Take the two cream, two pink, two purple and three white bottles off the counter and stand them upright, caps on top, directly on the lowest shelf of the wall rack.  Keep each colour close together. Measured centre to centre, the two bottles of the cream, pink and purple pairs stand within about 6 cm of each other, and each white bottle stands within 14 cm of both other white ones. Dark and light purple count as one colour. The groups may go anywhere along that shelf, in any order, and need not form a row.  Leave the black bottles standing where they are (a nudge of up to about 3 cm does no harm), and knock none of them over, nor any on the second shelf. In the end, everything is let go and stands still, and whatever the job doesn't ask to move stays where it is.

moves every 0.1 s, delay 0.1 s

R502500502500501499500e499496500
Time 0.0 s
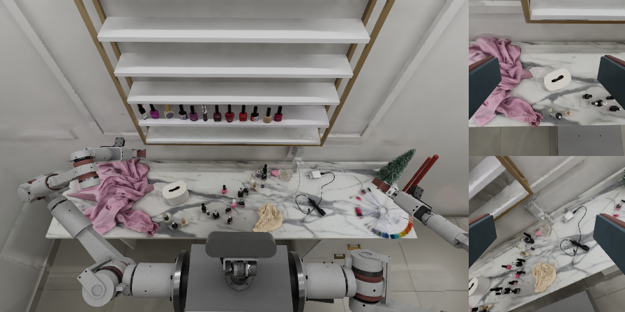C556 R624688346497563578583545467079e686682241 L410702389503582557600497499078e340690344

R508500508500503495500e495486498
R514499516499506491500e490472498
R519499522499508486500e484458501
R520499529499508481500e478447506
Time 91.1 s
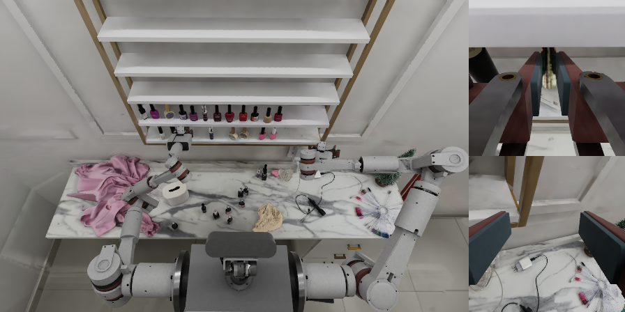C556 R604724412550549572587471460059e645656346 L450724439500550587600500500011e395751368

L500505501e505508497
L500503500e507507498
L500502500499500500516
L500501500499500500516
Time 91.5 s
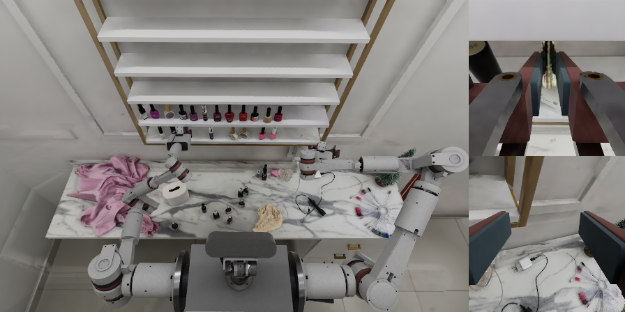C556 R604724412550549572587471460059e645656346 L449726439499550587600501501012e395753366

L499500500500500500514
L500500500
hold
hold
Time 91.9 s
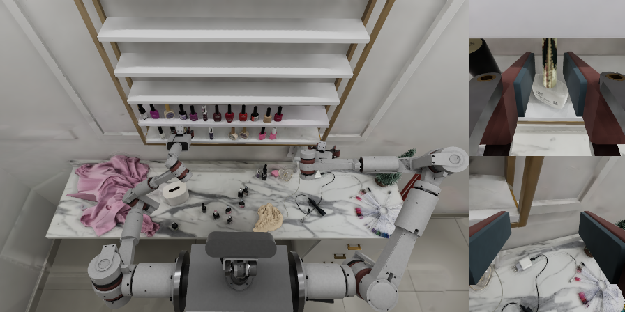C556 R604724412550549572587471460059e645656346 L449726439499550586600501501025e396753367

hold
L500494490
L500487480
L504478469499503500535
L506473461497505500535
L516470461493509500524
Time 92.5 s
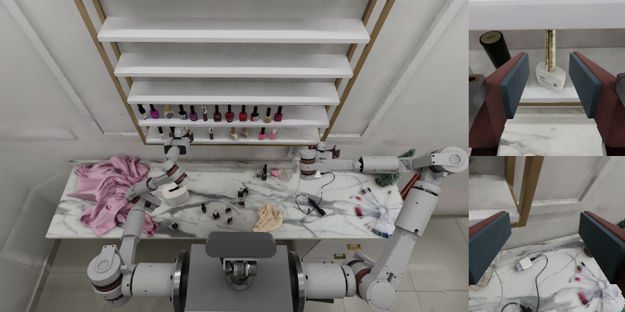C556 R604724412550549572587471460059e645656346 L449721429500553585600501499045e400749369

L525470463489512500506e547463518
L517481480493507500500e532478510
L507493496
hold
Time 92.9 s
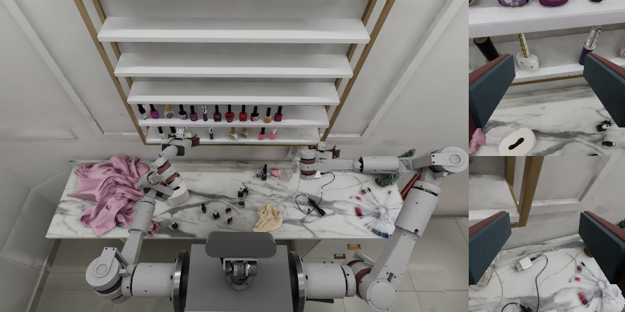C556 R604724412550549572587471460059e645656346 L457711417510561578599501486059e413738375

hold
hold
L506503501500503501500e501503499
L520512504498509504500e505508497
L538525507495516507500e510514495
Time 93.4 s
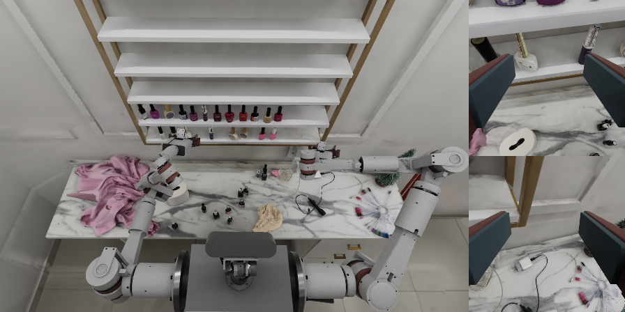C556 R604724412550549572587471460059e645656346 L458712418512562578599502483059e414739374

L555537507492523510500e515519493
L569547504491529510500e519523490
L578554498491532509500e521527487
L581558491492534507500e523528485
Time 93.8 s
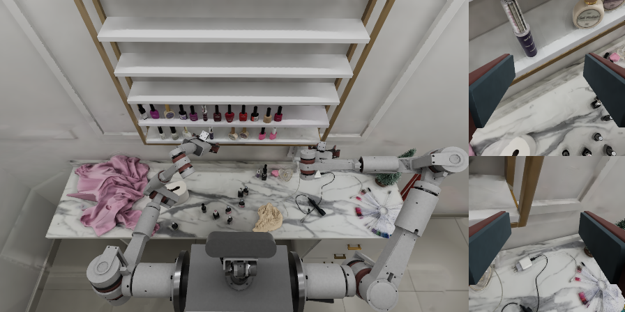C556 R604724412550549572587471460059e645656346 L483728420529572563584512447059e420747371

L581557485493534504500e523528484
L576553480494531501500e522525483
L568546477495528499500e520522484
L557538478495523498500e517518485
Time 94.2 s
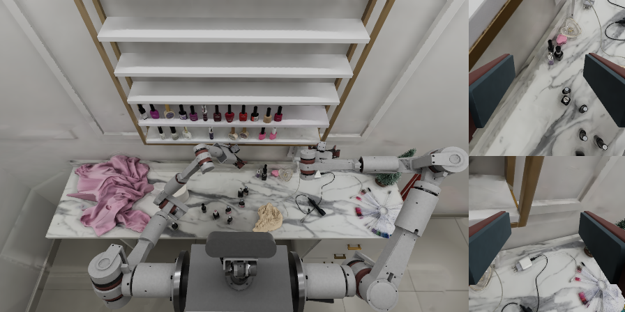C556 R604724412550549572587471460059e645656346 L516751413550578537548510413059e428757365

L542528482497516497500e513514488
L524516488498509498500e507509492
L509507495499503499500e503503497
L502501499
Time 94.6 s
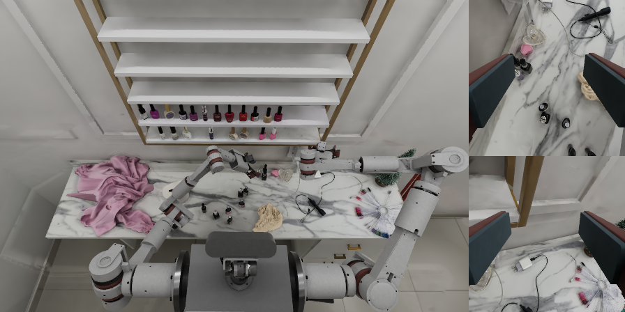C556 R604724412550549572587471460059e645656346 L531761407559578522529505404059e433763360

hold
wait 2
L501503501500501500500e499501500
L505509503499504498500e497504498
L510517505498506495500e494510495
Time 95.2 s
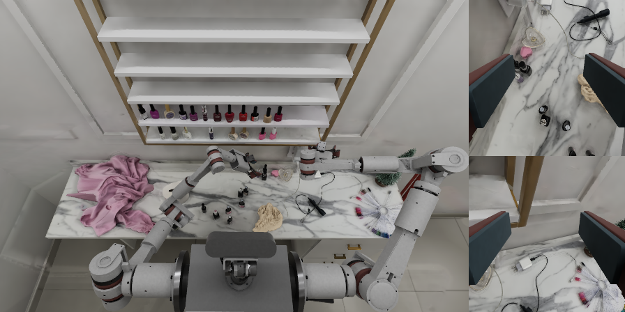C556 R604724412550549572587471460059e645656346 L533761406560577521527505404059e433763360

L512525509497507492500e491515491
L513531513497508490500e488518489
L512535517497507488500e486520487
L508538521498505486500e485522484
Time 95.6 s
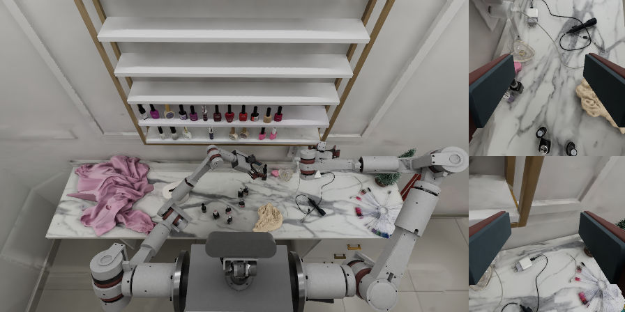C556 R604724412550549572587471460059e645656346 L540771410572569511515500401059e429769356

L502542526499502485500e484523482
L497544530500499485500e484522481
L490546532502496486500e484521481
L484546533502493489500e485519482
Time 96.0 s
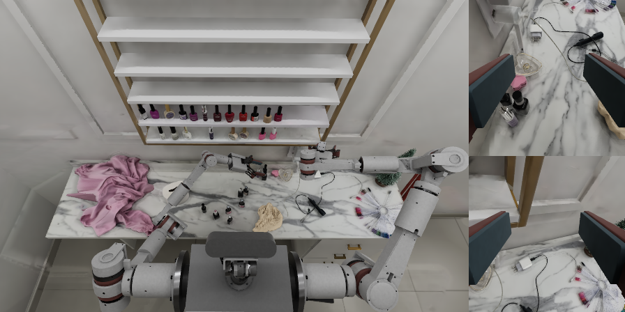C556 R604724412550549572587471460059e645656346 L541788422586550509512498401059e423778349

L480545531502492492500e487516484
L480539526502492494500e490513486
L482532519501493496500e492510489
L488520511500496498500e495506493
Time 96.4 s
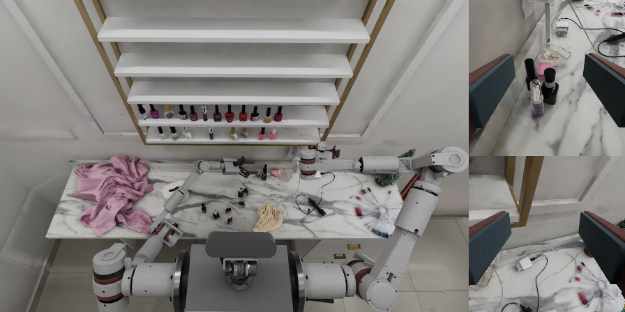C556 R604724412550549572587471460059e645656346 L534805434590539520522500402059e418784343

L495508504e498502497
hold
hold
hold
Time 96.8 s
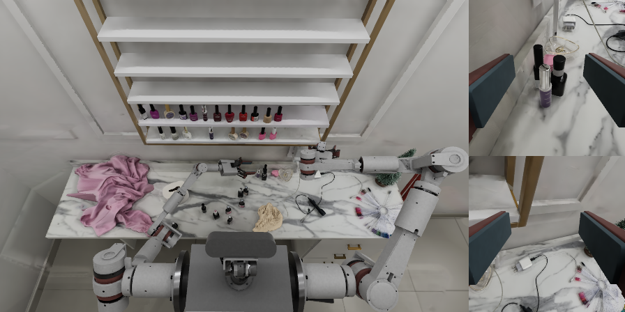C556 R604724412550549572587471460059e645656346 L532808436590538522524499403059e417785342

hold
L503505502500500500475
L506509504501499500475
L507511505500499500483
L508511504
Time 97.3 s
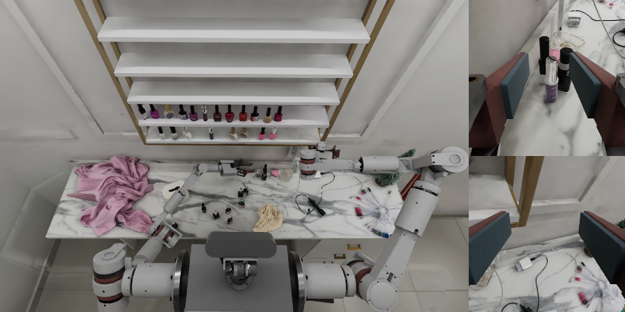C556 R604724412550549572587471460059e645656346 L532812438589539524526500403035e418785342

L506508503
L507507502
L508509502
L509510502e503495506
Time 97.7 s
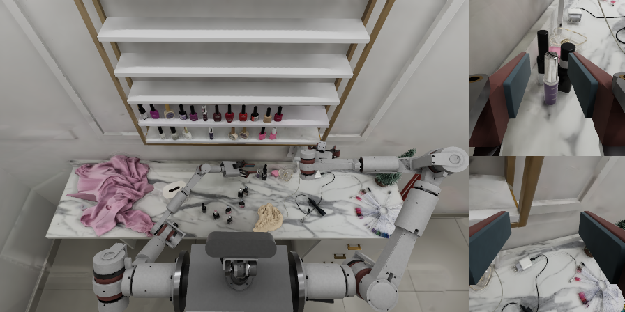C556 R604724412550549572587471460059e645656346 L535816439589539524526499403034e421784342

L510510503e503494506
L508511503
L505506501
L504503500
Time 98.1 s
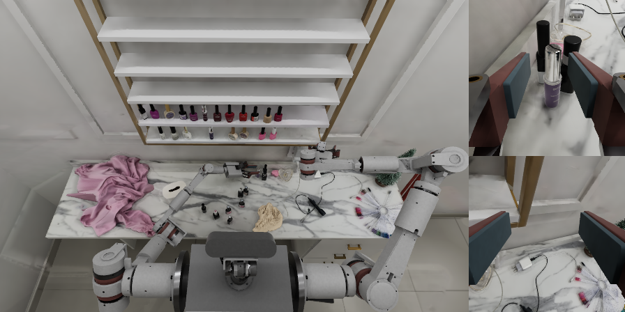C556 R604724412550549572587471460059e645656346 L538820440589539524526499403034e423783344

L504504501
L502502501500500500466
L501500500500500500466e496498503
L500500500500500500478
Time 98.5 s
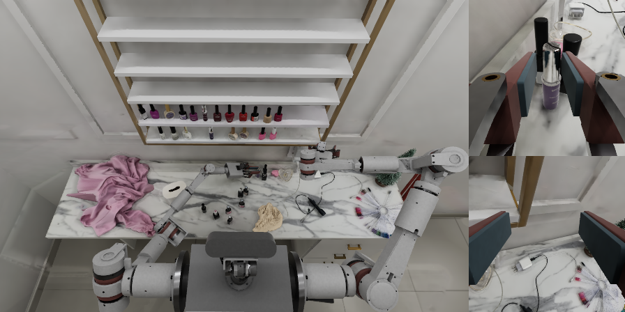C556 R604724412550549572587471460059e645656346 L540821440589538523526499403018e425782345

L499501500501500500487
L499500501501500500487
L500500500500500500487
L500493500
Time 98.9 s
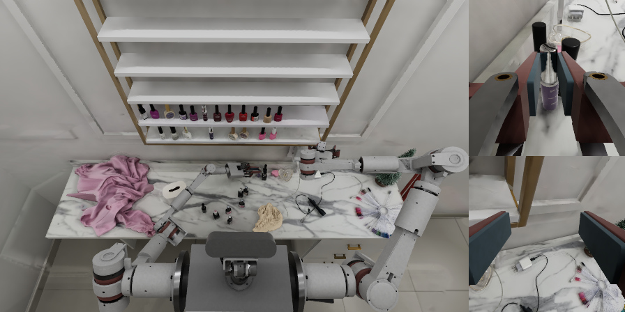C556 R604724412550549572587471460059e645656346 L541821440589538524526500403014e424782345

L500486500
L500472500
L500461500
L500454501
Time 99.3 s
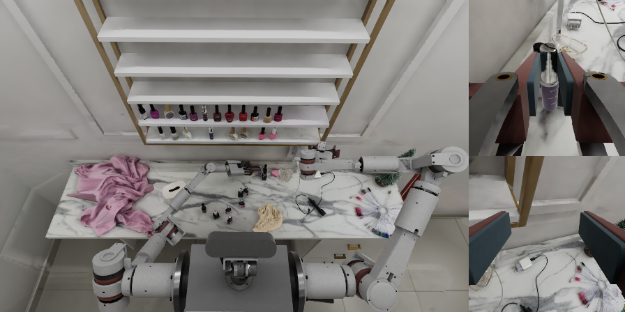C556 R604724412550549572587471460059e645656346 L541812440589538524526499403014e422781346

L500451501
L500458500e487488513
L500466501e488488512
L499483501
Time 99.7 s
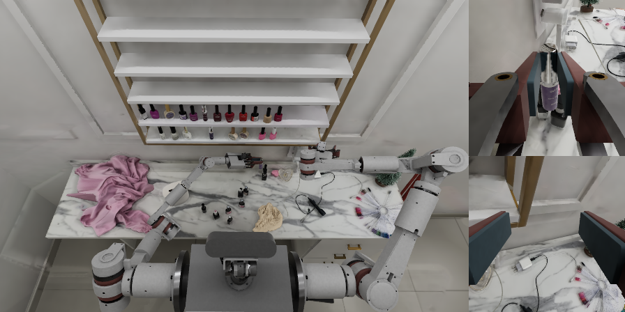C556 R604724412550549572587471460059e645656346 L541794440590538523526499403014e418778350

L500495500
hold
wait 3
L489490493500495500490
L479480486500489500490
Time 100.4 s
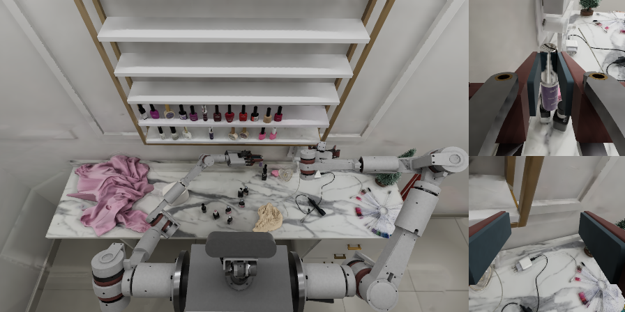C556 R604724412550549572587471460059e645656346 L540789440589538525527500404014e415777351

L470473481501485500490
L466469478501483500490
L465467478501482500490
L465466479501482500490
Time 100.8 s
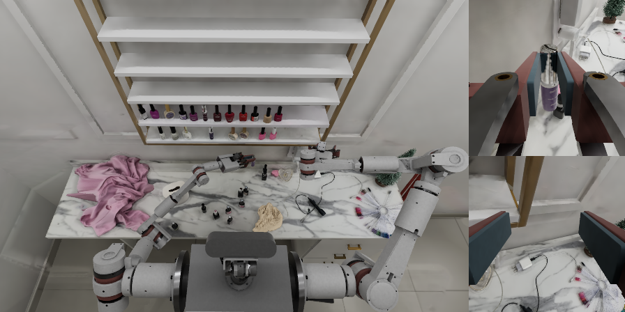C556 R604724412550549572587471460059e645656346 L527778433580538546549500413014e406785341

L465464482500482499490
L464463484500482499490
L465463485501482499490
L465462486501482499490
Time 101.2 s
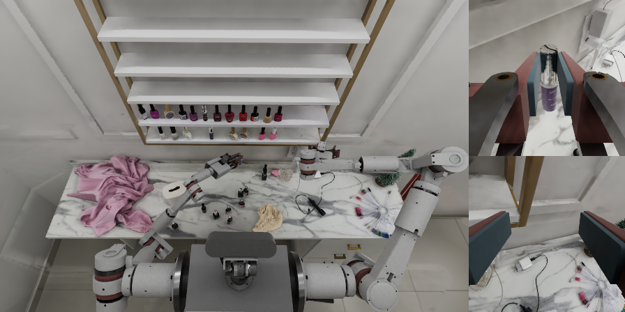C556 R604724412550549572587471460059e645656346 L510763427564538567572501431014e410792332

L465462489500482500490
L464461491501482500490
L464459494501483499490
L465460495501483499490
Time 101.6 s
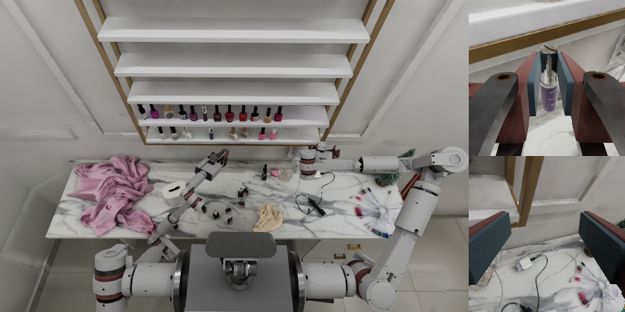C556 R604724412550549572587471460059e645656346 L493748423542539582589501454014e419791333

L464459498501482500490
L464460500501482500490e515470536
L464458502501482499490e509464539
L463458504501482500490
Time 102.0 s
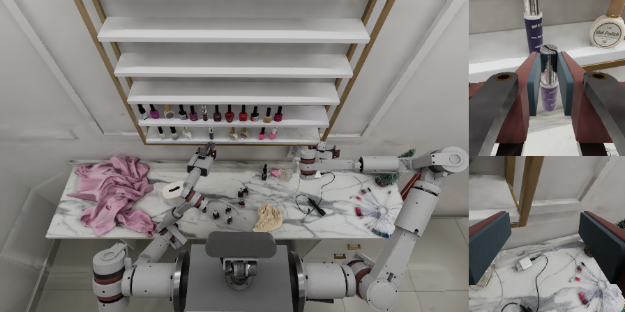C556 R604724412550549572587471460059e645656346 L476732422518538591598500480014e427781345

L472466505501486500490
L480475505501490500490
L490488503501495500490e494485514
L498496501e492493508
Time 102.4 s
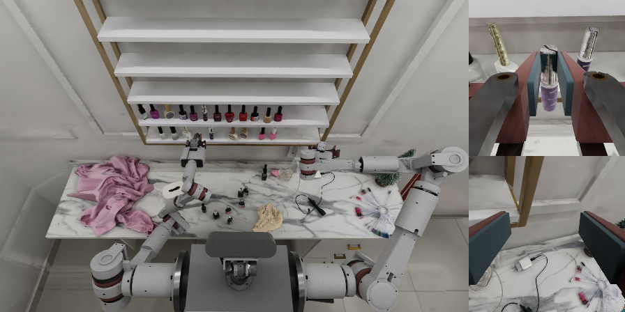C556 R604724412550549572587471460059e645656346 L465720424501538593600500499014e431770355

hold
hold
hold
hold
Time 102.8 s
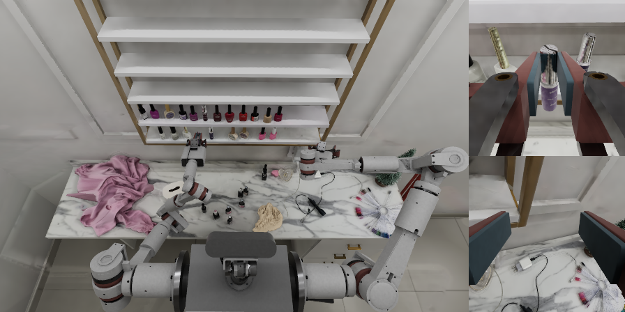C556 R604724412550549572587471460059e645656346 L465720424501537593600500499014e429769357

hold
L501500506
L501500512
L500501514
L500501514499500500490e487492508
L501501513e486491509
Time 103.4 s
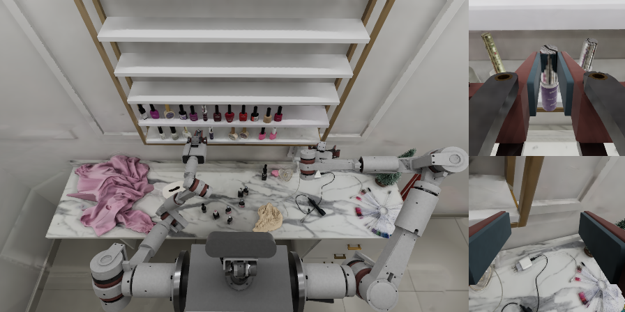C556 R604724412550549572587471460059e645656346 L466720429501538593600500499014e428768357

L498501513
L499504513
L500505513
L500504509
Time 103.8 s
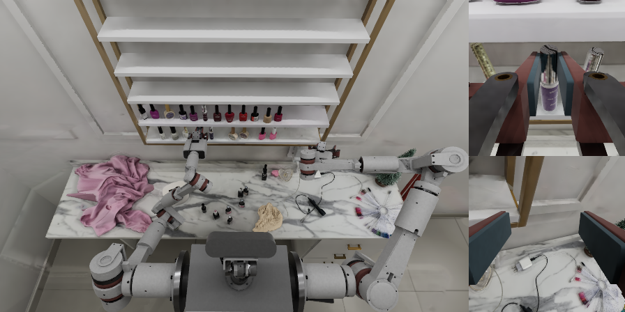C556 R604724412550549572587471460059e645656346 L466720434501537593600500499014e424766359

L499505504e489497503
L499506502e488498502
L499504501
L500503500
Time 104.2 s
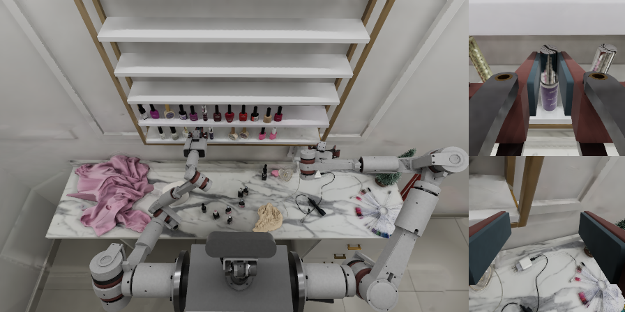C556 R604724412550549572587471460059e645656346 L466723437501538592600500499014e421767359

L500501500500500500516
L499500500500500500516
L500500500500500500514
hold
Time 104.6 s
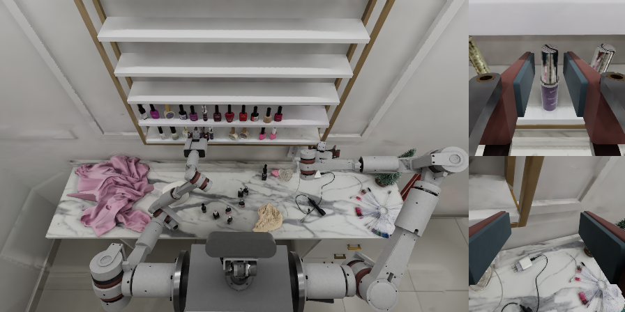C556 R604724412550549572587471460059e645656346 L466723437501538593600500499027e420767359

hold
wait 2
L500494490
L500487480
L501484476500500500532
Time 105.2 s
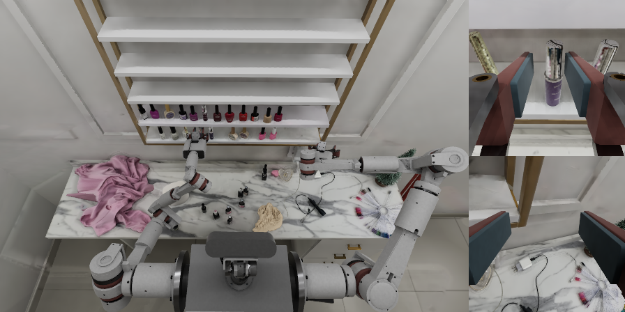C556 R604724412550549572587471460059e645656346 L465722434500538592600500500028e421766360

L501483475500500500532e507484510
L502482475501501500522e507482511
L501482475501501500505
L501490486
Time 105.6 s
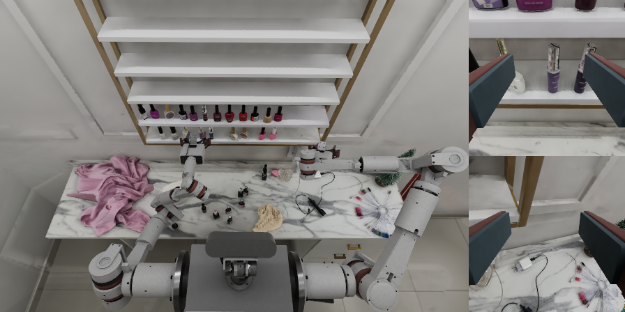C556 R604724412550549572587471460059e645656346 L464715423500538592600500500059e424760363

L502496497
hold
hold
hold
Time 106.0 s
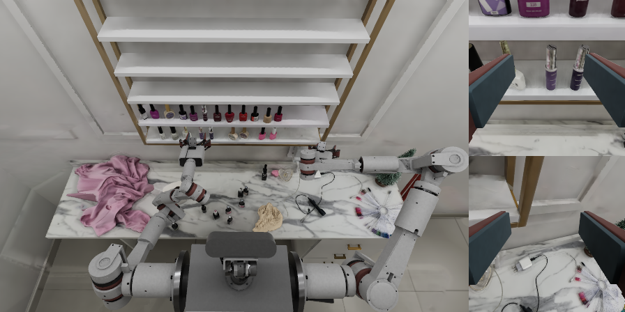C556 R604724412550549572587471460059e645656346 L465713421500538593600500500059e426758364

hold
hold
hold
hold
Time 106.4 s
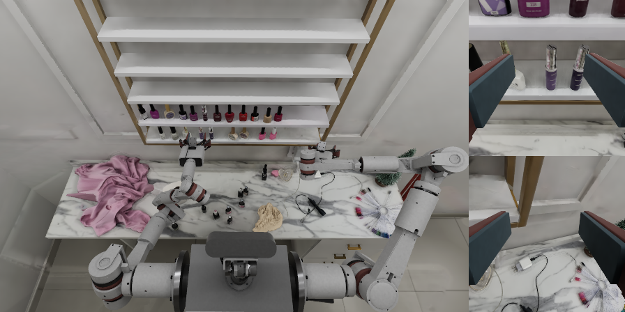C556 R604724412550549572587471460059e645656346 L465713421500538593600500500059e426758364

hold
hold
hold
hold
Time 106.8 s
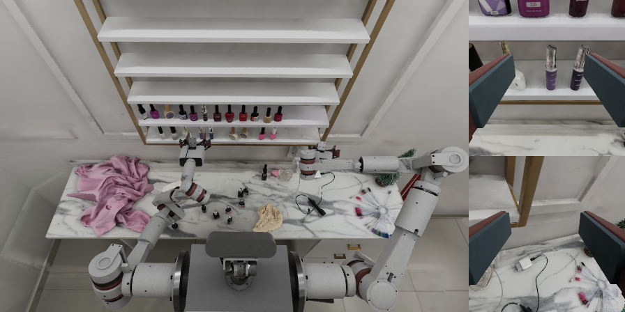C556 R604724412550549572587471460059e645656346 L465713421500538593600500500059e426758364

hold
hold
hold
hold
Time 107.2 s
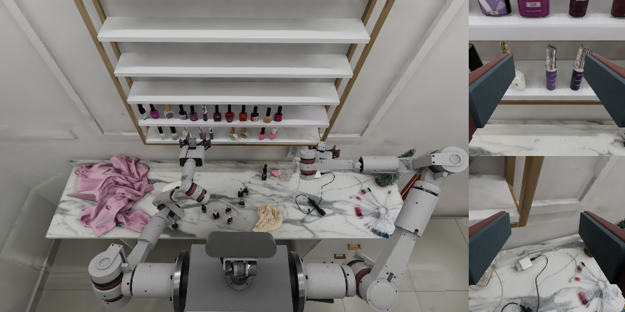C556 R604724412550549572587471460059e645656346 L465713421500538593600500500059e426758364

done
